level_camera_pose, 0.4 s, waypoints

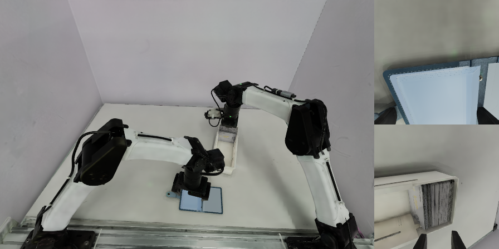R 202 546 654, 11 90 41, 22 -43 88, 23. L 24 645 353, -3 100 1, 97 3 -24, 83. Camera 664, 1 65 76, 100 -2 0
R550637414511590541522457588023 L506661338497600501597503476083

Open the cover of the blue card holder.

R550636414512590541522457588024 L505661339496600500598504478084
